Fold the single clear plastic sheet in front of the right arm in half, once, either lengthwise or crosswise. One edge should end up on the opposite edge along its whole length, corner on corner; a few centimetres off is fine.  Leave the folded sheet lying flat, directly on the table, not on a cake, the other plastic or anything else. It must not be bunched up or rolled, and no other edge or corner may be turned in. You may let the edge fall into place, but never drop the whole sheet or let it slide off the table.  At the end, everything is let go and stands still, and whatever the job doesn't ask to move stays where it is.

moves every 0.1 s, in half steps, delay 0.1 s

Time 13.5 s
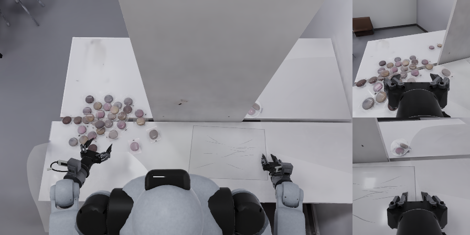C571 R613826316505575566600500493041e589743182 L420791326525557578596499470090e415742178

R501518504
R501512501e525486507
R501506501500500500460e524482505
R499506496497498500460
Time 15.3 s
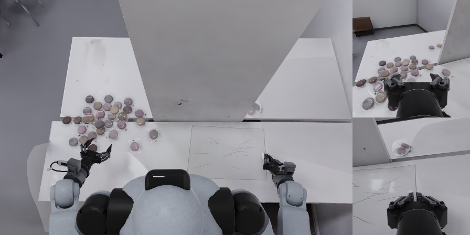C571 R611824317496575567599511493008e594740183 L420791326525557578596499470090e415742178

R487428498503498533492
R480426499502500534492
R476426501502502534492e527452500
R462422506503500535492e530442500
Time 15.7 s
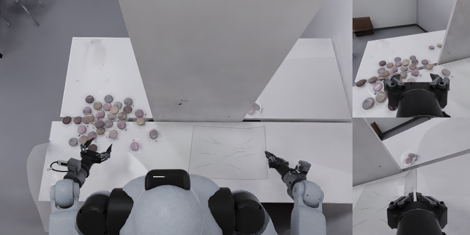C571 R607810317477570568593537494008e599732183 L420791326525557578596499470090e415742178

R449426501502498534492
R435428503502498534492
R422430504502500534492e506464495
R411440507502500528492e509456495
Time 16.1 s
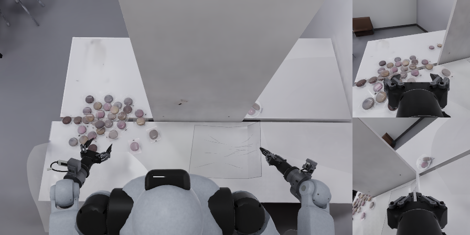C571 R595794318459560569579561494008e601725182 L420791326525557578596499470090e415742178

R404454502501498524492
R394464503502498523492
R391474503501498521492e510474502
R387486507502498517492e525468512
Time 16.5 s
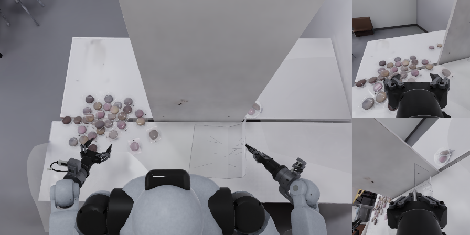C571 R576785319450551570567574495008e601721181 L420791326525557578596499470090e415742178

R383504500500496511492
R383514500498498507492
R387518505e532512528
R389530505e537524539
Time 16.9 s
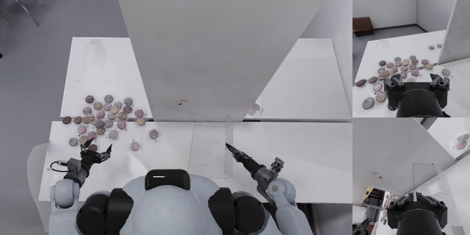C571 R554787321447548570563578495008e605720184 L420791326525557578596499470090e415742178

R391544500
R401554502500498497492
R407562502499498493492
R416572501497498491492
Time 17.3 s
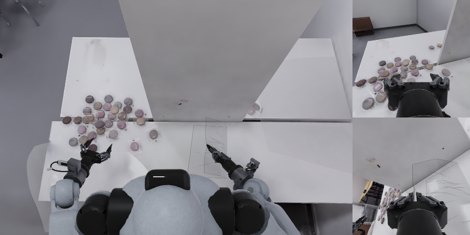C571 R534797322448549570566575495008e609730191 L420791326525557578596499470090e415742178

R426582503499498490492
R442584502499500487492
R455582501498500486492e452574510
R469568502498500486492
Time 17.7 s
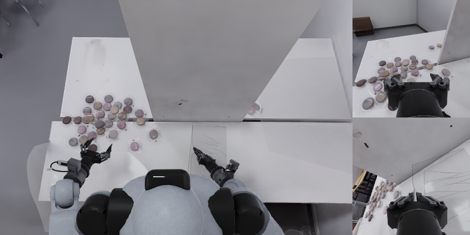C571 R522814322453555569573568495008e605747197 L420791326525557578596499470090e415742178

R479558501499500487492
R487538501500500492492
R492526500499500496492
R497512500
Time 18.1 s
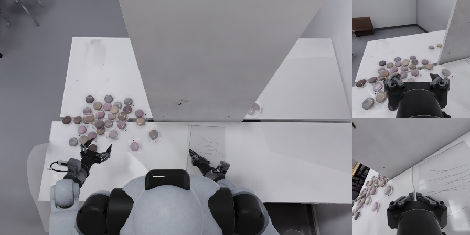C571 R518824322458559569578562495008e599755198 L420791326525557578596499470090e415742178

R499504501
hold
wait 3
R500500500499500499514
R500500500499500499514
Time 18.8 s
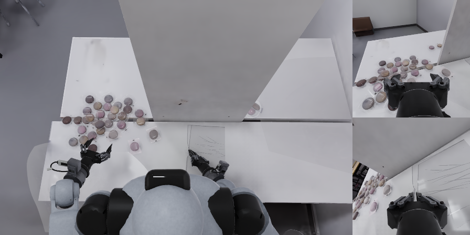C571 R518825322458559569579561495009e598755198 L420791326525557578596499470090e415742178

R499496501501500501511
hold
hold
hold
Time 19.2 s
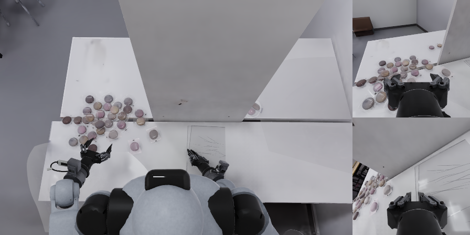C571 R517825322458559569578562495021e598756198 L420791326525557578596499470090e415742178

hold
R503486500500500500507
R506472500500500500507
R523442501500500500524
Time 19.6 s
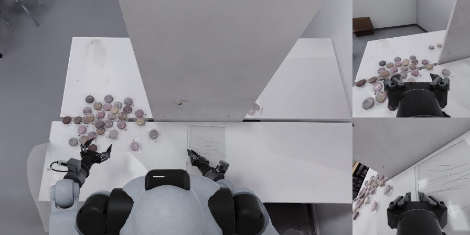C571 R518824322458559569579562495024e599754198 L420791326525557578596499470090e415742178

R538420503500500500521
R562420508501500499536
R579430506504500499525
R583456504503500497531e529426478
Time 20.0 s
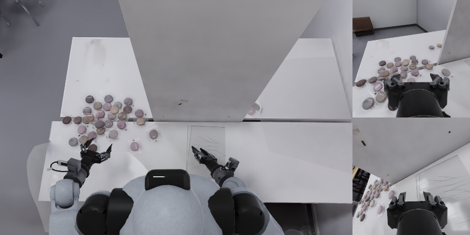C571 R527810322458560568578562494059e606744196 L420791326525557578596499470090e415742178

R582476503500500497519e515440481
R561488504501500499516
R541498503501500499507
R520502501
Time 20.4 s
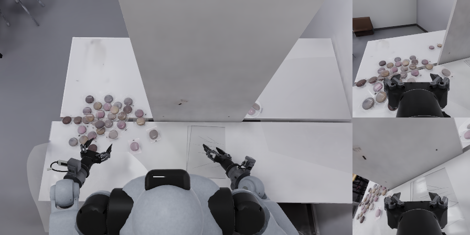C571 R541805323458559569578562495086e610733193 L420791326525557578596499470090e415742178

R507500502
hold
hold
hold
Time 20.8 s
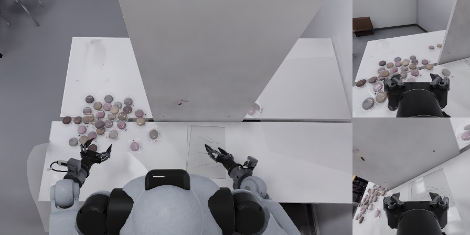C571 R543805323458559569578562494088e610732193 L420791326525557578596499470090e415742178

hold
hold
hold
hold
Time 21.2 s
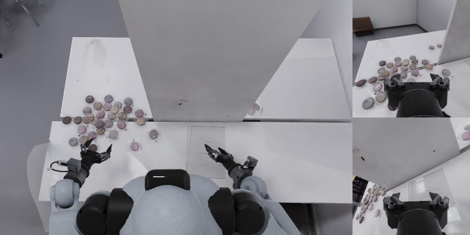C571 R543805323458559569578562495088e610732193 L420791326525557578596499470090e415742178

hold
hold
hold
hold
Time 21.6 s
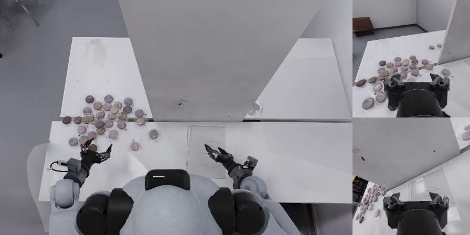C571 R543805323458559569578562495088e610732193 L420791326525557578596499470090e415742178

hold
hold
hold
hold
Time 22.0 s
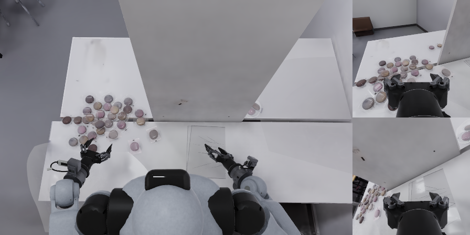C571 R543805323458559569578562495088e610732193 L420791326525557578596499470090e415742178

done
